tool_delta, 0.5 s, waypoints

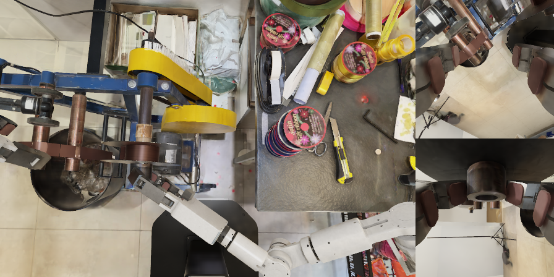R -179 826 16, -82 17 55, 19 98 -2, 43. L -407 678 78, 3 100 -8, 73 -8 -67, 102. Camera 838, 2 99 13, 100 -2 0

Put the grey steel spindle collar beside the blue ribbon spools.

R495502496500500500491 L502502500500500500500
